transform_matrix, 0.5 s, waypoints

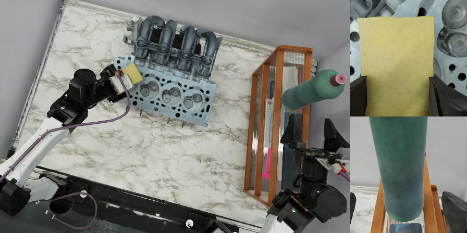R 413 -413 412, 98 15 14, 15 -99 -2, 87. L 446 146 200, 70 -50 -51, -69 -66 -30, 57. Camera 249 -94 1072, 13 4 -99, 25 -97 0
right matrix: -0.133 0.153 0.979 0.413 -0.040 -0.988 0.148 -0.413 0.990 -0.020 0.138 0.412; gripper: 0.087
left matrix: 0.188 -0.689 0.700 0.446 -0.566 -0.659 -0.496 0.146 0.803 -0.303 -0.514 0.200; gripper: 0.057

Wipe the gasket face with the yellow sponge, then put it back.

right matrix: -0.133 0.153 0.979 0.413 -0.041 -0.988 0.148 -0.413 0.990 -0.020 0.137 0.412
left matrix: 0.171 -0.655 0.736 0.429 -0.542 -0.686 -0.485 0.057 0.823 -0.316 -0.472 0.223; gripper: 0.052
